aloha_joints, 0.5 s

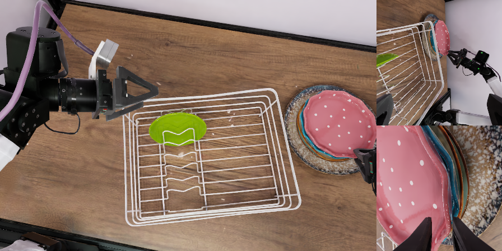R joints -24 94 60 -31 -24 44, 364 -395 93, 51 21 -83, -73 -40 -55, 18. L joints -7 84 75 -36 55 -40, 342 121 289, 31 -86 -41, -5 -45 89, 87. Camera 151 1 758, 31 6 -95, 18 -98 0
[-0.131, 1.458, 1.305, -0.621, 0.956, -0.705, 0.99, -0.419, 1.638, 1.040, -0.542, -0.413, 0.761, 0.21]

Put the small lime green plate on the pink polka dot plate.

[0.049, 1.472, 1.355, -0.880, 1.068, -0.444, 1.00, -0.333, 1.423, 1.070, -0.727, -0.447, 0.454, 0.29]
